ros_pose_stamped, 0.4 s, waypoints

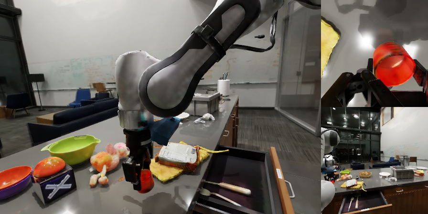R 384 469 81, 2 0 -100, -74 67 -2, 56. Camera -17 562 377, 90 -37 -21, -39 -92 -6
pose: {position: {x: 0.3836, y: 0.4687, z: 0.0815}, orientation: {x: -0.408, y: 0.913, z: -0.005, w: 0.011}}
gripper: {position: 0.0563}

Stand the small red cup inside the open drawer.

pose: {position: {x: 0.3903, y: 0.3710, z: 0.1287}, orientation: {x: -0.402, y: 0.916, z: 0.001, w: -0.003}}
gripper: {position: 0.0162}
